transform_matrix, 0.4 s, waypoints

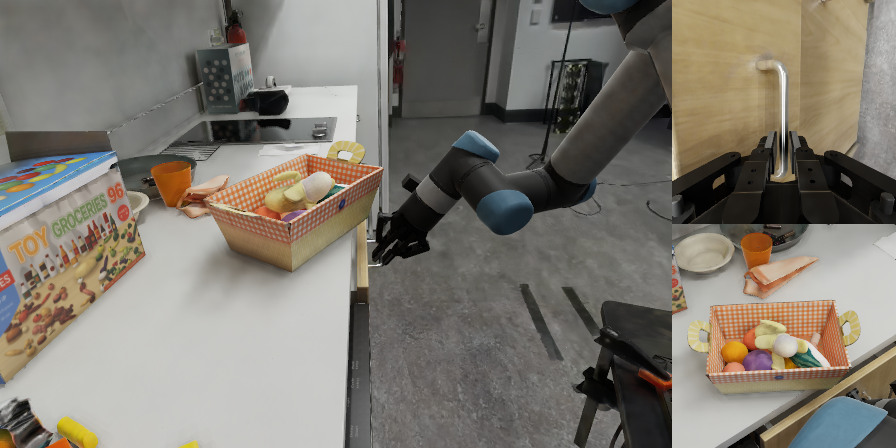R 606 -282 88, 57 16 -81, -75 -29 -59, 13. Camera 379 456 557, 36 -81 -45, -92 -39 -4
matrix: 0.328 -0.752 0.571 0.606 -0.943 -0.293 0.156 -0.282 0.050 -0.590 -0.806 0.088; gripper: 0.013

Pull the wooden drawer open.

matrix: 0.260 -0.779 0.571 0.535 -0.952 -0.307 0.014 -0.308 0.165 -0.547 -0.821 0.088
